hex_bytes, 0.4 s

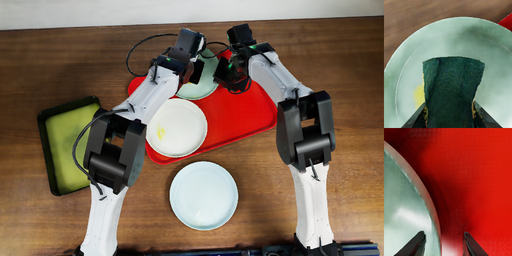R 83 865 494, -32 92 22, 88 38 -30, 31. L -17 815 519, 9 81 58, 95 10 -28, 35. Camera 889, 0 93 37, 100 0 0

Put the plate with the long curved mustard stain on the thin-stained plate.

7F47F38038077F780AFFF7C180384B7FC7F8804AFC
